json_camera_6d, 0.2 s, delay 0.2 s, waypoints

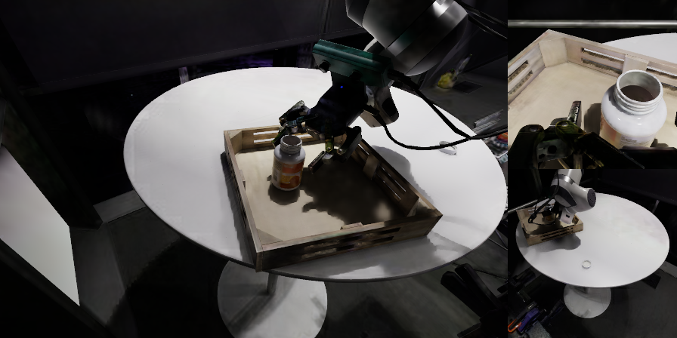R 66 -20 436, -69 71 -11, -61 -50 61, 88. Camera 324, 2 -77 -64
{"arm": {"position": [0.066, -0.020, 0.436], "rotation": [-0.384, -0.491, -0.782, -0.609, -0.502, 0.614], "gripper": 0.088}}

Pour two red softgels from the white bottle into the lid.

{"arm": {"position": [0.064, -0.016, 0.443], "rotation": [-0.377, -0.481, -0.792, -0.614, -0.510, 0.602], "gripper": 0.015}}
